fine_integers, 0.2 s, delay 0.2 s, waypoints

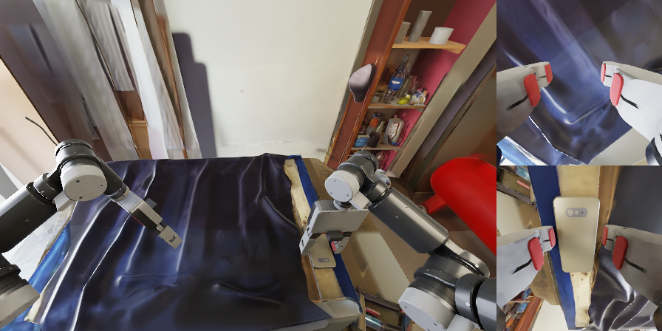R 452 -262 254, 3 1 -100, -2 100 1, 102. L 482 280 315, 17 -14 -98, -62 -79 1, 106. Base. Camera 75 1 986, 75 -1 -66, -1 -100 1
45223,-26232,25376,-300,31111,135,10192,48169,27987,31468,28828,-9948,3124,10577,0,0,0

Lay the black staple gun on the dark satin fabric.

45224,-26232,25793,-231,31176,228,10600,48146,27994,31445,28826,-9947,3118,10595,-35,16,6
